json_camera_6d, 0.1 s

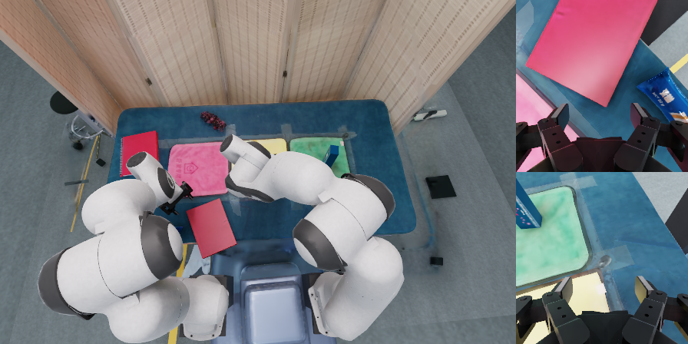R 92 46 1066, 61 44 66, -24 90 -37, 72. L -311 138 1060, 21 54 81, -64 71 -30, 72. Camera 1120, 0 -40 -92
{"right": {"position": [0.092, 0.046, 1.066], "rotation": [0.759, -0.069, -0.648, -0.236, 0.898, -0.372], "gripper": 0.072}, "left": {"position": [-0.311, 0.138, 1.060], "rotation": [0.738, 0.454, -0.499, -0.639, 0.706, -0.305], "gripper": 0.072}}

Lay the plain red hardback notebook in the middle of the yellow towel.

{"right": {"position": [0.045, 0.116, 1.039], "rotation": [0.885, 0.119, -0.450, -0.293, 0.894, -0.339], "gripper": 0.072}, "left": {"position": [-0.311, 0.138, 1.062], "rotation": [0.739, 0.454, -0.498, -0.640, 0.705, -0.307], "gripper": 0.072}}
